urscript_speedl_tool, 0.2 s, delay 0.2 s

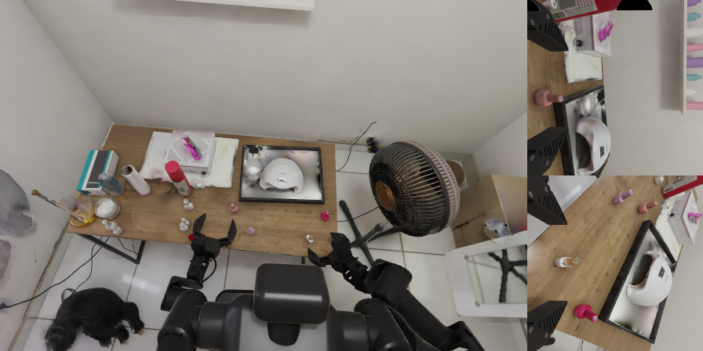R 240 1079 263, -38 71 60, 84 -1 54, 108. L -154 1034 356, 20 25 95, 98 1 -21, 108. Camera 1183, 2 89 46, 100 -2 0

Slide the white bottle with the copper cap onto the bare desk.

speedl(in_tool([-0.040, -0.004, 0.090, 0.00, 0.00, 0.01]), a=5) # right
rq_move(20) # right
speedl(in_tool([0.000, 0.000, 0.000, 0.00, 0.00, 0.00]), a=5) # left
rq_move(0) # left
